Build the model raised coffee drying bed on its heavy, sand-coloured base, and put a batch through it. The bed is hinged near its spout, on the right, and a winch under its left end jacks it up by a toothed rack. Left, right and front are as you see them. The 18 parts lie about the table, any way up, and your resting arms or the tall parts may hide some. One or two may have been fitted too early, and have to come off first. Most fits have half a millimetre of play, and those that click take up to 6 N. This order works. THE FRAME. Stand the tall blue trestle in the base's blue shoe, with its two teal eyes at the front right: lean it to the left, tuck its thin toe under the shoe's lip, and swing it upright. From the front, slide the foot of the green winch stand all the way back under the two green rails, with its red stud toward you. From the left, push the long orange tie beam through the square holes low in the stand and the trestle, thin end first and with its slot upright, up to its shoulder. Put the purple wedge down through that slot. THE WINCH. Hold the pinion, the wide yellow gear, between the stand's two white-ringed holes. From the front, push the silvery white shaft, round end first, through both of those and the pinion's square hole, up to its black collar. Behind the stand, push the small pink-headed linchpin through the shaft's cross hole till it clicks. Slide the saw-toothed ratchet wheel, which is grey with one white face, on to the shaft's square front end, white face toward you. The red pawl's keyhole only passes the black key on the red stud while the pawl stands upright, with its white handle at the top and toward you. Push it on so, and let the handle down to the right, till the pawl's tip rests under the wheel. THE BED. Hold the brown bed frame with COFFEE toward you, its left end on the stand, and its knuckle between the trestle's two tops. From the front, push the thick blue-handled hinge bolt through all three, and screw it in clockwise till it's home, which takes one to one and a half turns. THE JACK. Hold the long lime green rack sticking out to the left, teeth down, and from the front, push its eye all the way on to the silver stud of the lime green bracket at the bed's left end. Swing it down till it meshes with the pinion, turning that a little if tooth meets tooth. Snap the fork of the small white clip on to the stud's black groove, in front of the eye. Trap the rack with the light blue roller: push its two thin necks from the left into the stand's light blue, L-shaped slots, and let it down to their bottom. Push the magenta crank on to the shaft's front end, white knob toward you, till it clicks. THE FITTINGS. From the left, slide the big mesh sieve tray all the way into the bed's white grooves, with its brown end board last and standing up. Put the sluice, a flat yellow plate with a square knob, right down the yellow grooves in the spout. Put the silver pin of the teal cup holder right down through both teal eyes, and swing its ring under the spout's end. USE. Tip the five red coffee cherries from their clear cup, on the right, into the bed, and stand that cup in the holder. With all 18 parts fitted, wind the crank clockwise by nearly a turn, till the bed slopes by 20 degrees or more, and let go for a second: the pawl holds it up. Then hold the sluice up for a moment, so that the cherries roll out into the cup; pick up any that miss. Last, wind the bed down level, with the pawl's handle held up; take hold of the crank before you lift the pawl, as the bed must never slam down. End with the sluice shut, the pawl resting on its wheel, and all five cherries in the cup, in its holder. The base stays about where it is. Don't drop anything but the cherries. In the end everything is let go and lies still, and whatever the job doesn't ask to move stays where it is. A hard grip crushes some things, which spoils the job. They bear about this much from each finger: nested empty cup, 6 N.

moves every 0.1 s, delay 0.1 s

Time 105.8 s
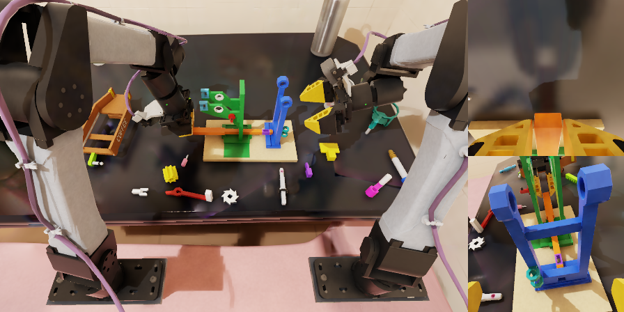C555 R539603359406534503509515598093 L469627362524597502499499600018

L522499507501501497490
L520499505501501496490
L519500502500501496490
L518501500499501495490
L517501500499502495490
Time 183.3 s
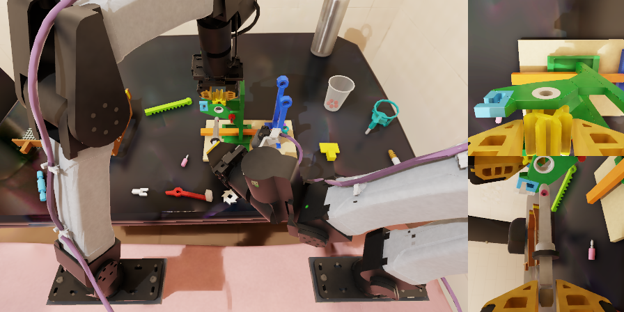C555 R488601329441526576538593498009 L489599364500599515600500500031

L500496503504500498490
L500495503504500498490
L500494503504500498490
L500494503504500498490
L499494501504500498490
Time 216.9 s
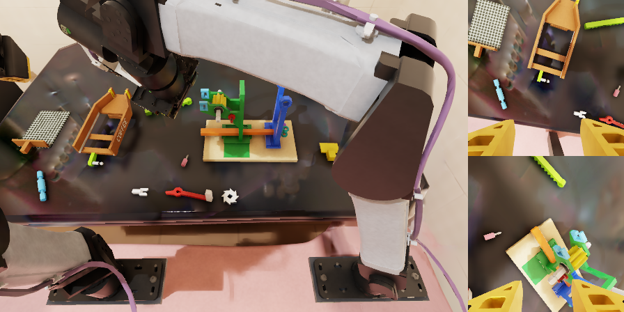C555 R470579344494585553531451581032 L408561332493589544597496524043

R483514503487433472500 L493495502500494504500
R485517501489434475500 L495497502500496503500
R487519501490435478500 L496498503501497503500
R491522499490440481500 L496497503501498503500
R493523500491446485500 L497497504501498503500
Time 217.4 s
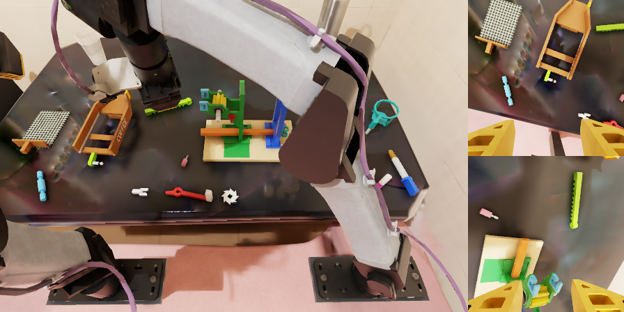C555 R462583348486591538455459579032 L407560332490590543596497528043

R496525498491453487500 L497497504502498502500
R497525496491458489500 L497497504
R498525495491464491500 L497497503
R500526494491469493500 L497497503
R503527493490475493500 L498498503
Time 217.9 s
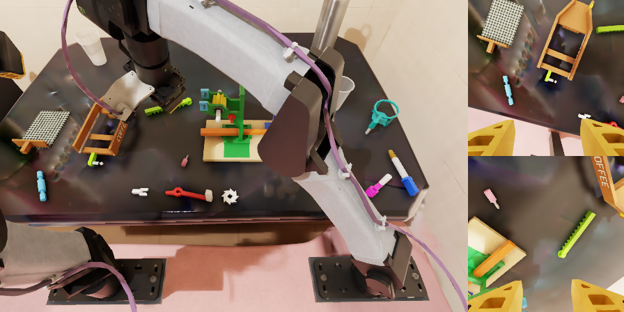C555 R461589350484595527419472551032 L407560332488590543596498530043

R504529493489479493500 L499498502
R504535492488481493500
R506541491487482491500
R507551490486484491500
R507561491485485491500
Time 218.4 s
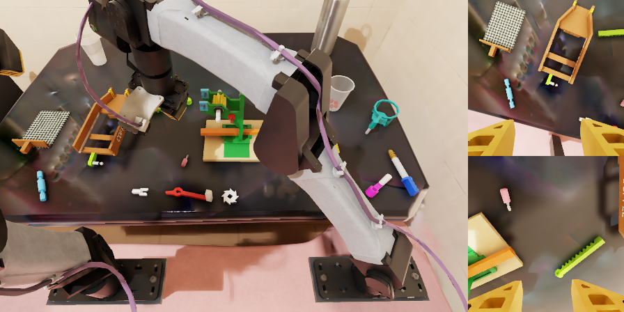C555 R462599348489598518407483534032 L407560333488589544595498530043

R508566491486490492500
R506562493488493495500
R507548492490496497500
R507535491491498499500
R505521493493499501500
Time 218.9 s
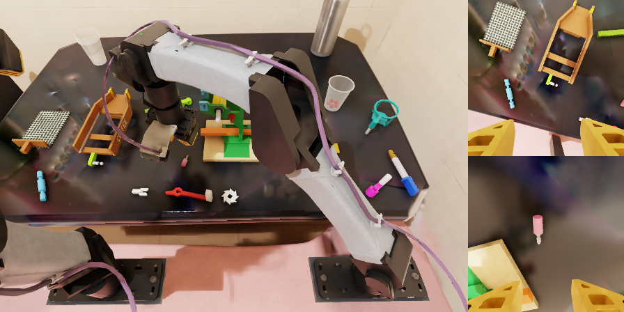C555 R467619345502600506404500528032 L407560333488589544595498530043

R503511495494499502500
R501504496495499503500
R501502496495499503500
R502502496495499503500
R502502496494499503500
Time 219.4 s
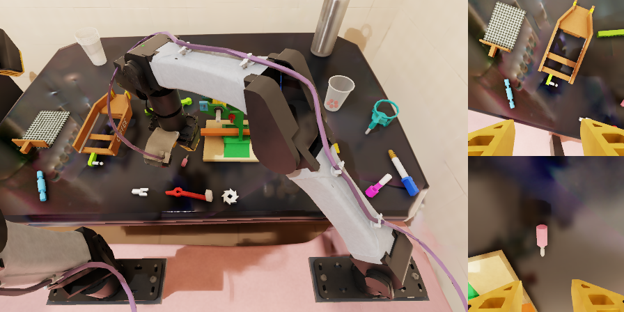C555 R467622345502600505404501527032 L407560333488589544595499530043

R502500496495499502500
R501497497497500502500
R500497497
R500497497
R500496499
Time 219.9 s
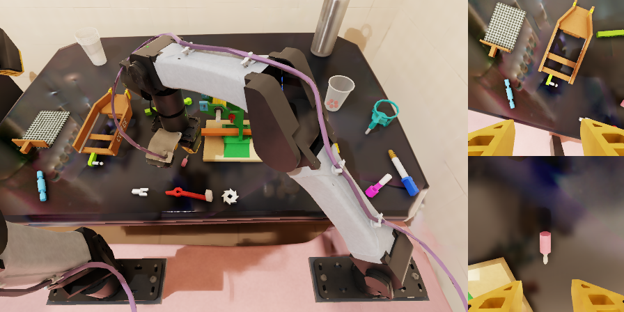C555 R467623344500600500404500527032 L407559333487589545595499530043

R500496499
R501496500
R501496500
R501496500
R501496500
R501497500
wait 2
